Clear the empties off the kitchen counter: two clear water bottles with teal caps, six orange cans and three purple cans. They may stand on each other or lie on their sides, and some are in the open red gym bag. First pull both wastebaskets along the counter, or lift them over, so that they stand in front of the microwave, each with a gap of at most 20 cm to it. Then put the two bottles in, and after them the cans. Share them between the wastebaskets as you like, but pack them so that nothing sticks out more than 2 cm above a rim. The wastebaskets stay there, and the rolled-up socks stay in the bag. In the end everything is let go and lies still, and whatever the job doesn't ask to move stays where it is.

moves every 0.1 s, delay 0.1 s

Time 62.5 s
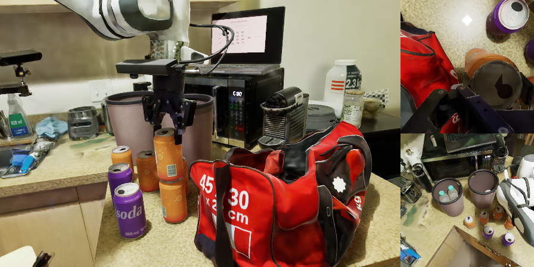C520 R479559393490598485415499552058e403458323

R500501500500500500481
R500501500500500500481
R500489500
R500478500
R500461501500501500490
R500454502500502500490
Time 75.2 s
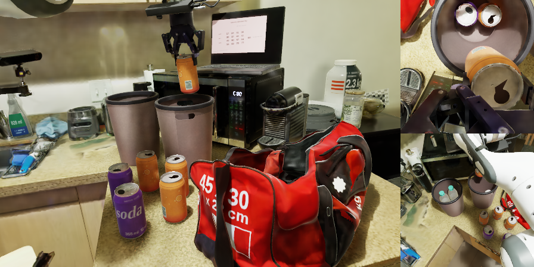C520 R489522469504600506408501538058e431476361

hold
hold
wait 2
R499510498498500501490
R498521497497500502490
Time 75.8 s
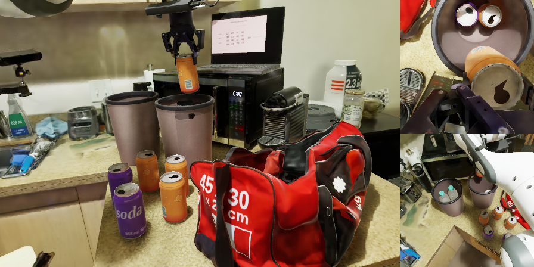C520 R489522469504600506408501539058e431476361

R498533498497500503490
R499536500498500502490
R500536500
R500535502500500501490
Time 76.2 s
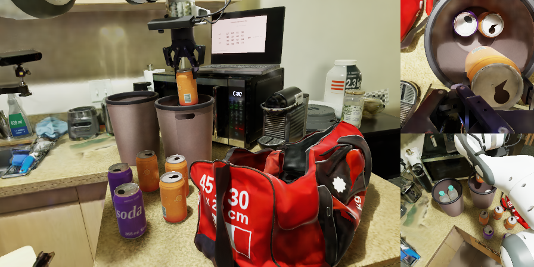C520 R488536468500600501408500538058e432477362

R501535502
R501535503
R501536503
R501536503
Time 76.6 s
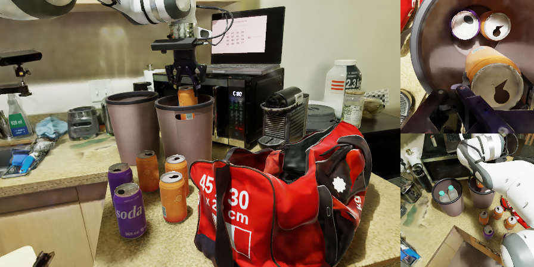C520 R489549468500600501408499538058e432477362

R501535502
R501535502
R501536502
R501536502
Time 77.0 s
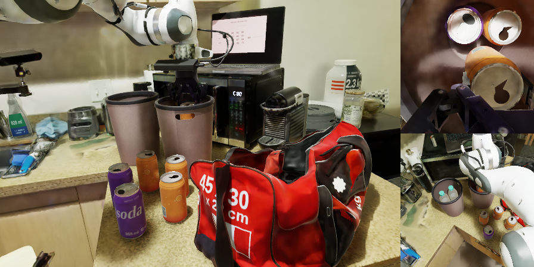C520 R489563469499600501408499538058e433479363

R501536502
R501535502
R501529501
R501524501
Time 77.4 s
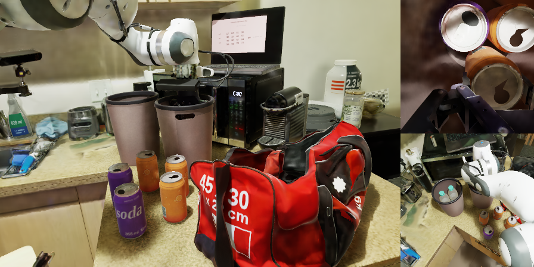C520 R489579469499600501408499538058e435481365

R500517501
R500514501
R500508501501500500515
R501503501501500500515
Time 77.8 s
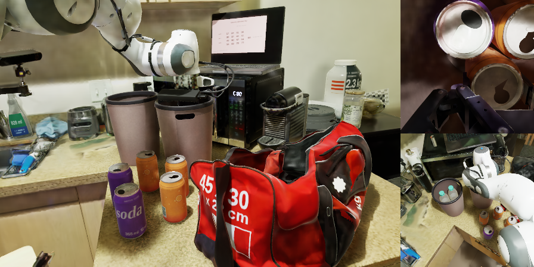C520 R489585469500600501408499538058e436483366

R500500501500500500515
R500500500500500500507
hold
hold
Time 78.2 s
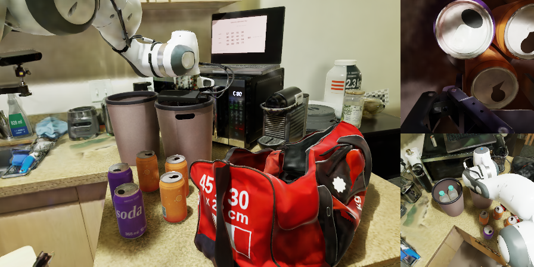C520 R489585469500600501408499538073e436483367

hold
hold
R500489500
R500477500
R499458499
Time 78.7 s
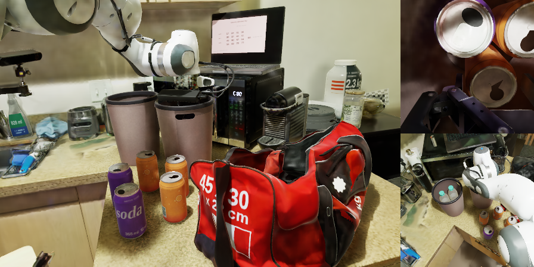C520 R490581469500600502408500539073e435482366

R497448498
R497439497
R498435496
R498437497
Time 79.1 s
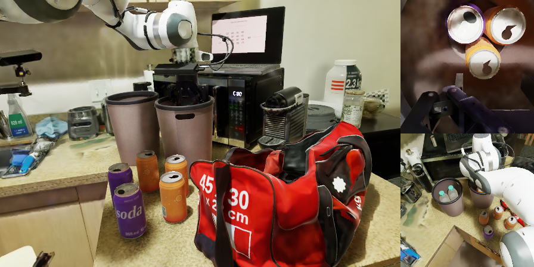C520 R489557469501600502408500539073e433478362

R497443497
R497460495500500501515
R496471492500501501515
R493485480501504500512
